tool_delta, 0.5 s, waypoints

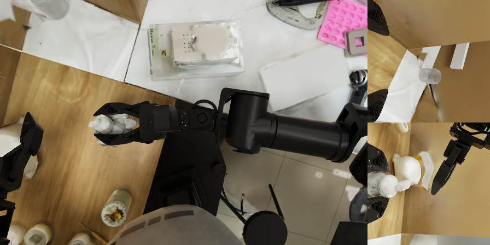R -165 545 -48, -97 24 -6, -3 12 99, 40. L -338 499 -21, -14 59 79, 98 -1 19, 92. Camera 710, 7 99 -8, 100 -7 0

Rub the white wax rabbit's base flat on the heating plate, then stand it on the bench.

R528610392443497519480
